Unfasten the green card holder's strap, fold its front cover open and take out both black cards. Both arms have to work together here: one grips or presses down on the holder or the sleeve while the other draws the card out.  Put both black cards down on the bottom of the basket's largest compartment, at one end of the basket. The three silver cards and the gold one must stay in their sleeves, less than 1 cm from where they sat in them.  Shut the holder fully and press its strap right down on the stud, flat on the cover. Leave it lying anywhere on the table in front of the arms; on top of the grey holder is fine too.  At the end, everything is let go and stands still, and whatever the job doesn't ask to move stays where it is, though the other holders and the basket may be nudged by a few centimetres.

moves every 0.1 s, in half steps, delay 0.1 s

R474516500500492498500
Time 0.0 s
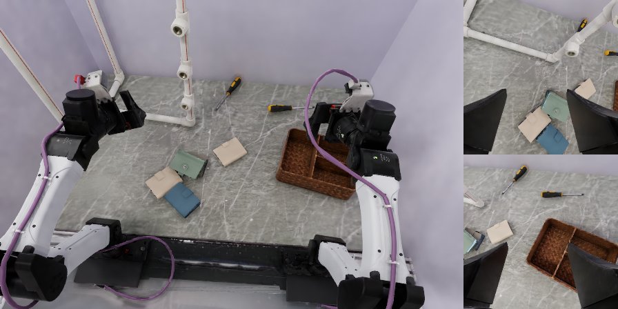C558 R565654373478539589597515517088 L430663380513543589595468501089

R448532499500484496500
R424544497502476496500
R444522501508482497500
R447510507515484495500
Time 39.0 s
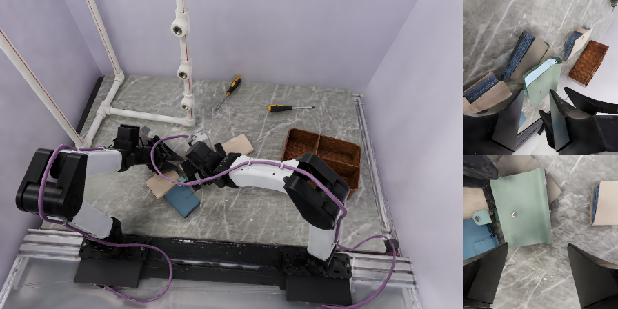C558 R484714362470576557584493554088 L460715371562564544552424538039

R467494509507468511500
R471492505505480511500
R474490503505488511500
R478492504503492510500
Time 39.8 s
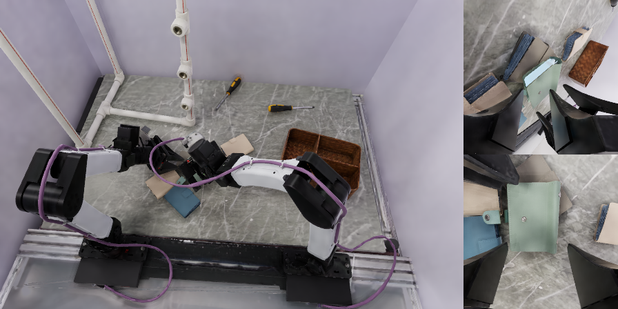C558 R480714363459574554575494566088 L460715371562564544552423538039

R494496501
hold
hold
hold
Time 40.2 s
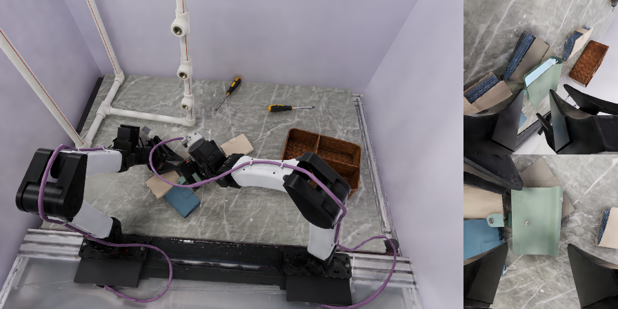C558 R479713363457572554574495567088 L460715371562564544552424538039

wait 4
R494514501
R486526503502502498500
R483536504
R483546508
R489554509
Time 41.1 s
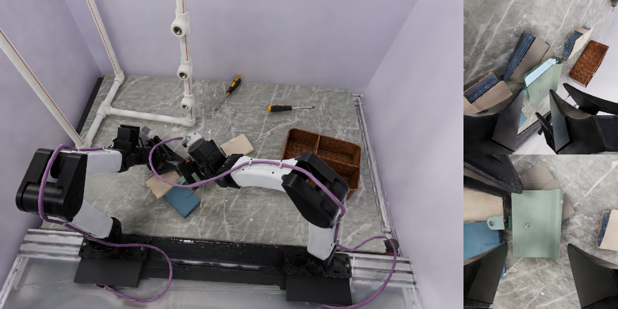C558 R478714364456572555575495566088 L460715371562564544552424538039

R491552507
R493540505500502498481
R496530504500502498481
R496524504500502498486
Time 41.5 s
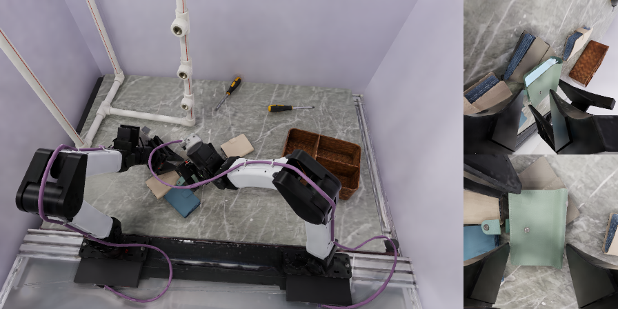C558 R477719365457572555575495566078 L460715371562564544552424538039

R498522502
R498522502
R498520502
R495514506498508498506 L500498502
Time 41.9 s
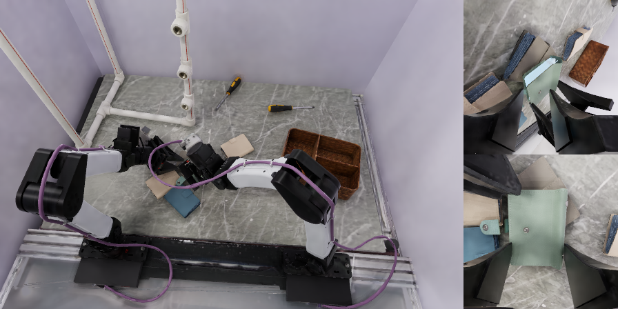C558 R477719365457571555575494566074 L460715371562564544552424538039

R493508507498512498500 L500498504500504500500
R489506511498518498500 L500498504
R487506515496524498500 L499498506
R486506517494526497500 L501498506500506500500
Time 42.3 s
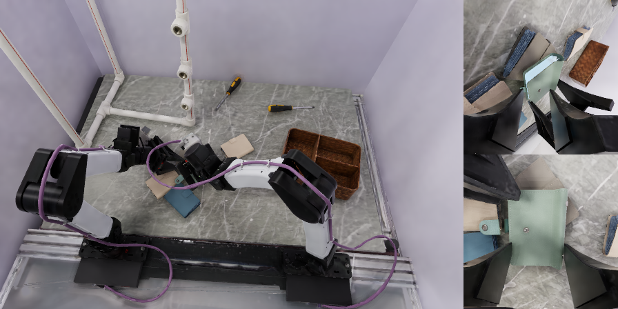C558 R476719367459570558577493563074 L460715371562564544552424538039

R493506511494520499500 L501498506500506500500
R495508508492520499500 L501498508498508500500
R497510506492520499500 L501496510498510500500
R497510506494518497500 L503496508498510498500
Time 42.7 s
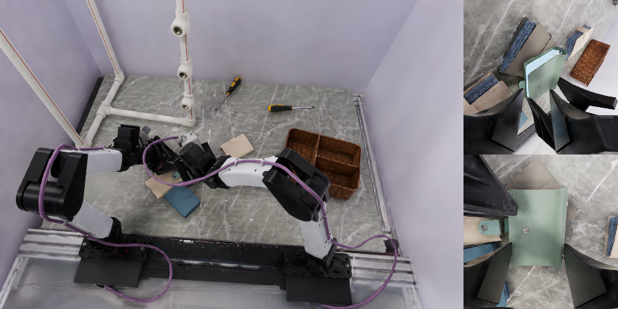C558 R474719369464570561582493557074 L460715371562565544553424538039

R500510504494514497500 L502498504500508498500
R502510500494508497500 L498500502498506498500
R504510498492506497500 L498500504
R502510498492504497500 L495498506
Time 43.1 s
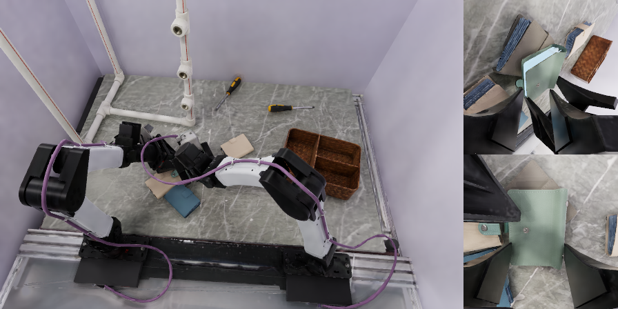C558 R473719370467570564585493552074 L461715371565565540554424535039

R502510498492504497500 L495496506
R502510496492504497500 L495496506
R502510496492504497500 L495496506
R502510496492504497500 L495496506
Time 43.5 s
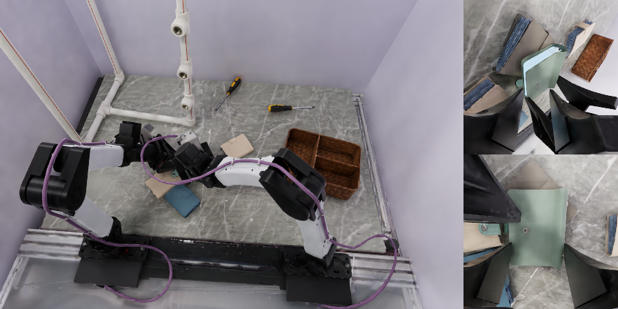C558 R473719370467570564585493552074 L461715371565565540555424535039

R502510496492504497500 L495498506
R502510496492504497500
R502510496494504497500
R502510498494504497500
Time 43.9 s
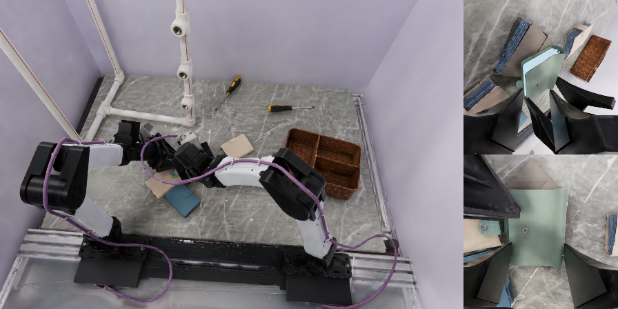C558 R473719370467570564585493552074 L460715372565564540554424535039

R504510498492504497500
R504510498494504497500
R502510496494502497500
R502510496494502497500
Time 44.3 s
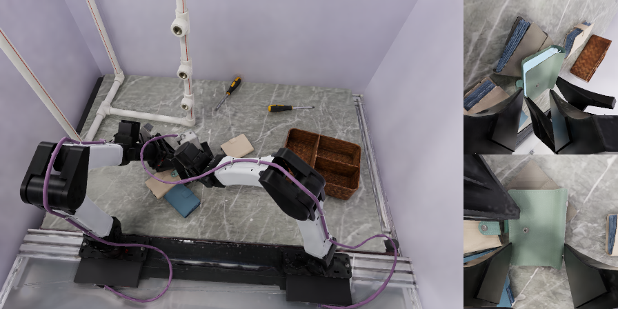C558 R473719370468570564586493551074 L460715372565564540554424535039

R502510496494502497500
R502510496494502497514
R502510496494502497505
R502508496
